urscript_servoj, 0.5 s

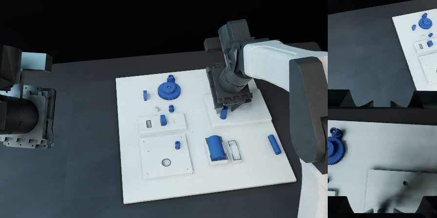R joints 3 111 79 -30 0 0, 426 -228 42, 46 3 -89, 5 -100 -1, 35. L joints -16 73 67 -46 0 0, 297 169 178, 59 -16 -79, -26 -97 0, 30. Camera -112 -3 708, 64 -9 -76, -15 -99 -2
servoj([0.0516, 1.9377, 1.3731, -0.5274, -0.0051, 0.0052]) # right
rq_move(135) # right
servoj([-0.2716, 1.2755, 1.1696, -0.8033, -0.0003, -0.0025]) # left
rq_move(153) # left

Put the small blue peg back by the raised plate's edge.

servoj([0.0650, 1.8468, 1.5094, -0.7358, -0.0052, 0.0033]) # right
rq_move(138) # right
